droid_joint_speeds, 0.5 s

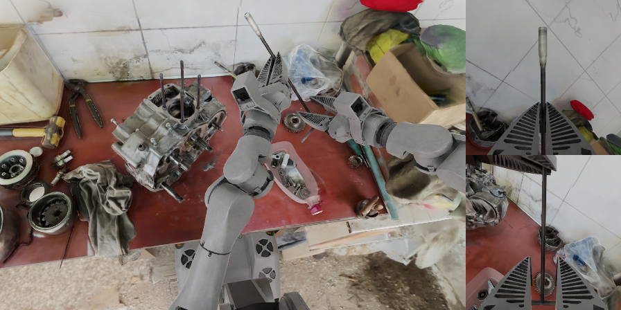R joints -103 -69 14 -138 49 -48 4, 551 -216 211, 76 33 -56, 59 -73 36, 47. L joints 87 -5 30 -123 -39 24 27, 616 -109 336, 92 -39 -4, -26 -70 66, 8. Camera 109 116 830, 45 -13 -88, -15 -99 8

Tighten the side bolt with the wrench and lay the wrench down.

[-0.61, 0.11, 0.52, -0.09, -0.51, 0.43, 0.39, 0.59, 0.02, 0.00, -0.01, -0.02, -0.02, 0.01, 0.01, 1.00]
